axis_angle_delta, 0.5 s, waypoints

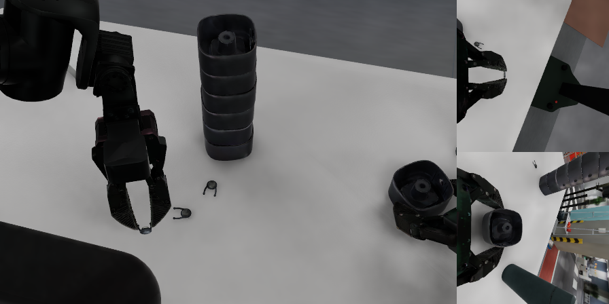R 596 -304 24, 64 51 -57, 62 -78 -1, 82. L 409 78 107, -28 -13 -95, -40 91 -1, 20. Camera -13 -144 951, 55 13 -83, 23 -97 0

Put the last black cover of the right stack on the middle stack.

right position: -8.5 5.8 1.4; rotation: -0.22 0.12 0.97 15.1; gripper: 4.1
left position: -0.1 0.0 -0.1; rotation: 0.29 0.46 -0.84 0.1; gripper: 0.0
